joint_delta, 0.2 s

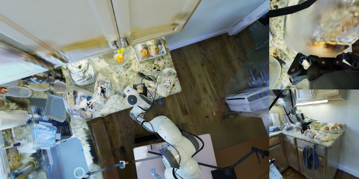R joints -1 30 22 -107 -34 141 -36, 643 199 20, 21 -12 -97, -96 17 -23, 88. Camera 549 229 1424, 8 -2 -100, -21 -98 0

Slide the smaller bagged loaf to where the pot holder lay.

R456458510435513552463499
